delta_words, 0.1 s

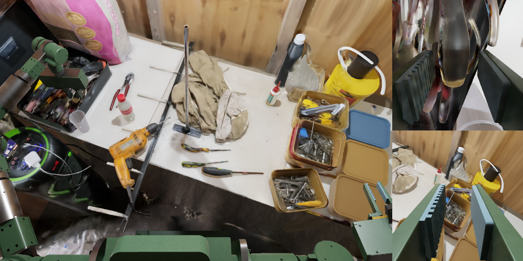R 428 617 147, 2 35 94, 94 -33 10, 22. L -480 927 605, -1 100 0, 100 1 -6, 38. Camera 1034, 1 90 43, 100 -2 0

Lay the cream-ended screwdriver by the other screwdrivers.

R up 1 tipaway 0 close 1 L down 2 tipaway 0 open 1
